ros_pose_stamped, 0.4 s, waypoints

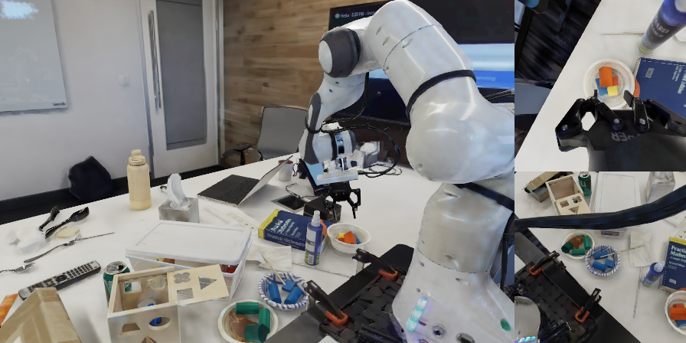R 413 -370 114, -36 1 -93, 81 50 -30, 63. Camera -105 556 632, 69 -65 -33, -68 -74 3
pose: {position: {x: 0.4133, y: -0.3696, z: 0.1141}, orientation: {x: -0.491, y: -0.852, z: 0.085, w: 0.160}}
gripper: {position: 0.0633}

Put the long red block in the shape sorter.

pose: {position: {x: 0.3977, y: -0.3640, z: 0.1013}, orientation: {x: -0.519, y: -0.834, z: 0.113, w: 0.151}}
gripper: {position: 0.0776}
